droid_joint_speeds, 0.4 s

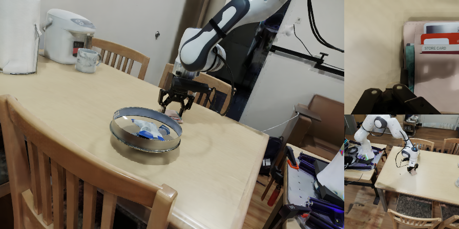R joints -2 41 -8 -112 10 152 34, 593 -111 7, -1 -1 -100, 77 64 -1, 70. Camera 295 729 363, 31 -88 -37, -87 -42 27

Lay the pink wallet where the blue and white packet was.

[0.00, 0.00, 0.00, 0.00, 0.00, 0.00, 0.00, 0.33]
